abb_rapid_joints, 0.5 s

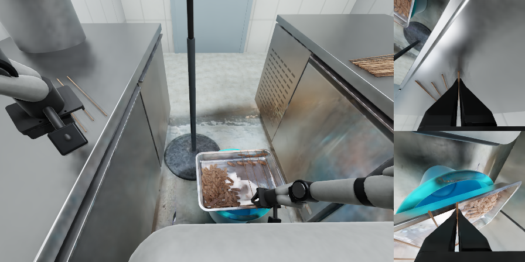R joints -32 43 -82 -68 -88 -10 6, 371 -179 368, 25 44 -87, -6 90 44, 1. L joints -108 94 -99 -116 -21 -28 -67, 345 347 815, 21 20 -96, -70 71 0, 1. Torso joints 372. Base. Camera 68 59 1094, 70 -1 -71, -1 -100 0
T_ROB_R: MoveAbsJ [-31.8,42.6,-82.3,-68.1,-87.5,-10.2,6.3], vmax, fine, tool0;
T_ROB_R: g_MoveTo 1.1;
T_ROB_L: MoveAbsJ [-108.3,94.0,-98.9,-115.8,-21.1,-28.0,-66.7], vmax, fine, tool0;
T_ROB_L: g_MoveTo 1.4;
Set_torso [372.5];
Set_base [0.0,0.0,0.0];

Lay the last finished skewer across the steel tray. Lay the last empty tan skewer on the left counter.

T_ROB_R: MoveAbsJ [-31.7,42.5,-82.2,-68.1,-87.5,-10.3,6.4], vmax, fine, tool0;
T_ROB_R: g_MoveTo 17.2;
T_ROB_L: MoveAbsJ [-108.2,94.0,-98.9,-116.0,-21.1,-27.8,-66.7], vmax, fine, tool0;
T_ROB_L: g_MoveTo 16.7;
